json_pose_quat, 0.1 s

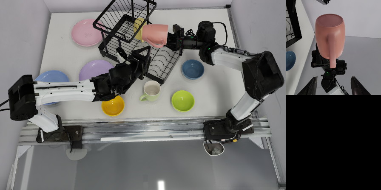R 331 -89 260, 14 99 -8, 21 5 98, 5. L 233 -24 319, 81 -59 -9, 10 -2 99, 55. Camera -240 3 1009, 40 0 -92, -4 -100 -2
{"right": {"position": [0.331, -0.089, 0.260], "rotation": [0.021, -0.127, -0.725, -0.677], "gripper": 0.005}, "left": {"position": [0.233, -0.024, 0.319], "rotation": [0.605, 0.652, 0.349, 0.294], "gripper": 0.055}}

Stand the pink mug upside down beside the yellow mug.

{"right": {"position": [0.328, -0.088, 0.284], "rotation": [-0.013, -0.082, -0.708, -0.701], "gripper": 0.000}, "left": {"position": [0.232, -0.026, 0.334], "rotation": [0.621, 0.638, 0.353, 0.288], "gripper": 0.056}}
